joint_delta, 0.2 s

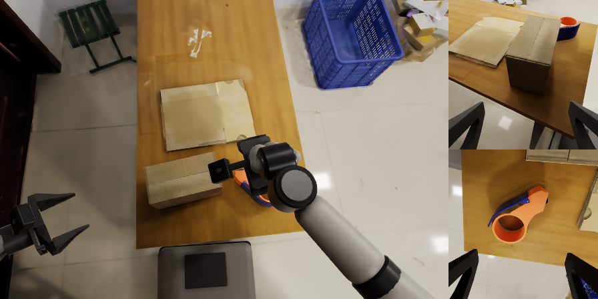R joints -118 57 -85 -105 25 27 -88, 417 -152 228, 0 0 -100, 98 19 0, 79. L joints -77 121 -75 -126 70 -6 -63, 349 261 215, 43 -80 -42, -88 -47 0, 79. Torso joints 419. Base. Camera 274 -46 848, 31 -6 -95, -6 -100 4

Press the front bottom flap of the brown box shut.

R477499466521512480500501 L500500500500500500500502 B500500500
